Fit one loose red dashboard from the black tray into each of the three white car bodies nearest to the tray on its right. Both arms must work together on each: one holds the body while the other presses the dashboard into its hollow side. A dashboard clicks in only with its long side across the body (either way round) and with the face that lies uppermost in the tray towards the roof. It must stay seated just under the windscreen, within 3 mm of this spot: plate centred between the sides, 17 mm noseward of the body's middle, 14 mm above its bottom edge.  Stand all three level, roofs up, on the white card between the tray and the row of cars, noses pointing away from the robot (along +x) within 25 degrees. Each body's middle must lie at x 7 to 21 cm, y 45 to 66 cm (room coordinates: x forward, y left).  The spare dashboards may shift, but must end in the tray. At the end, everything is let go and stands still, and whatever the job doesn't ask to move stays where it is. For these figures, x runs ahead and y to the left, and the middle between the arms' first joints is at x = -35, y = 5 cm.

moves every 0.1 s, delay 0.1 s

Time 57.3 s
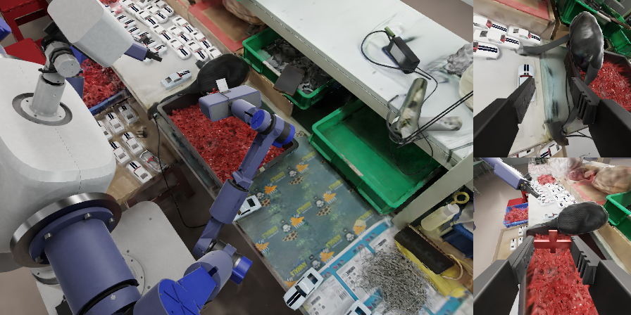C559 R482684417458549576589508544037e484706304 L430712485577563513544464418037e363724410

R471464479512495507500e491510487
R484479487507497504500e494506492
R494493495e498502497
R499499499
hold
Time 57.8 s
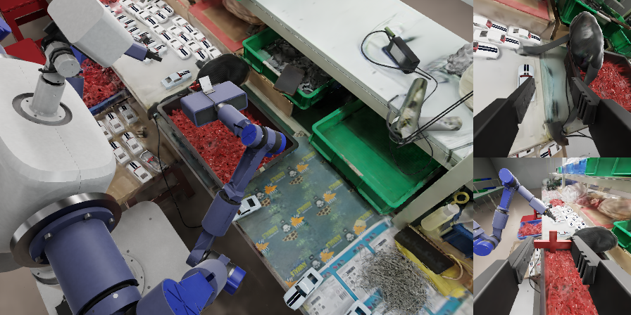C559 R472671410450533580586508550037e480710299 L430712485577563513544464418037e363724410

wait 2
L503500498499501499500e501500501
L511499493496503497500e501500501
L521498484493505495500e502500502
L530497476490507494500e503499501
L536495467487510492500e505499501
